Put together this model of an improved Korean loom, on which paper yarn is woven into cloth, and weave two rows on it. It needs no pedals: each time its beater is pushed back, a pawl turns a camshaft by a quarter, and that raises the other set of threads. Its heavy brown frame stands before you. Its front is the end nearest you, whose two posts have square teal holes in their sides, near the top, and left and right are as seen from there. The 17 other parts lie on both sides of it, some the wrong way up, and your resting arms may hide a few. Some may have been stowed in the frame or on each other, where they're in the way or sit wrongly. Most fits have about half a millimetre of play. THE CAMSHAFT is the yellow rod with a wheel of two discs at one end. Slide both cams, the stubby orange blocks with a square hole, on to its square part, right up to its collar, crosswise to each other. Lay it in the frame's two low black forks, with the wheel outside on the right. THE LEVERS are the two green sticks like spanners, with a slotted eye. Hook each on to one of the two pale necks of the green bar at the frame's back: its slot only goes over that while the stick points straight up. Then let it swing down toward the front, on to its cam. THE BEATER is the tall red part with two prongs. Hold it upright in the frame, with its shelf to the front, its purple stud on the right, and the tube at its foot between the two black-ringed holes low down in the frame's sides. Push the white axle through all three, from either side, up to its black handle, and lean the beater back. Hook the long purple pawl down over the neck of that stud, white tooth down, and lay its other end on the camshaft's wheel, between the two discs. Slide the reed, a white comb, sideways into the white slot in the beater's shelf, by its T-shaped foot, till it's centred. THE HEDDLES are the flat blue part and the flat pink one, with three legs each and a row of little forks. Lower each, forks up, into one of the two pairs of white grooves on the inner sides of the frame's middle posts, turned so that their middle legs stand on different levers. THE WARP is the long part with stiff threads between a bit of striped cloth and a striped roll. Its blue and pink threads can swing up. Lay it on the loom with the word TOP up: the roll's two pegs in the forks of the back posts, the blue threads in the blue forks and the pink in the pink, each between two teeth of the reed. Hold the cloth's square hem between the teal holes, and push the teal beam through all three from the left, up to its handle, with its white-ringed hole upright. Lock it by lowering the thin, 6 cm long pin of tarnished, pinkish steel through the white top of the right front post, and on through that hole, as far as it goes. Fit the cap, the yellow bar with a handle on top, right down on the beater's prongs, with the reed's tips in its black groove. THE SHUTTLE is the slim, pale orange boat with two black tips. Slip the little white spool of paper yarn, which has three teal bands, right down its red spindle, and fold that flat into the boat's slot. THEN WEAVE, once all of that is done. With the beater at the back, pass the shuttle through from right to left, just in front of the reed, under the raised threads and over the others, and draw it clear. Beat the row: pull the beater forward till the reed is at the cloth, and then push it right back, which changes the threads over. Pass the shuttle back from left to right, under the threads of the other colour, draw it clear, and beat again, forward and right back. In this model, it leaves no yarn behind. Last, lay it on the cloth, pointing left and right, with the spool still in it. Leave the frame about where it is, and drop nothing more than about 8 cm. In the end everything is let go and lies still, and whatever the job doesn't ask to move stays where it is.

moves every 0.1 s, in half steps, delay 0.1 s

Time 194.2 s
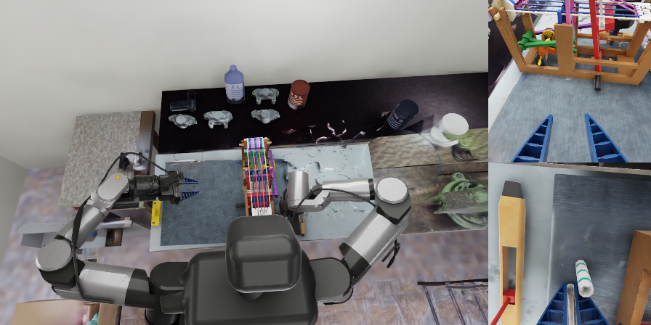C567 R537782310500600498401500486007e597687299 L452747328585550519523499403034e378684258

R501500502500500500493
R501500502500500500493
hold
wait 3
R500474500
R500448500
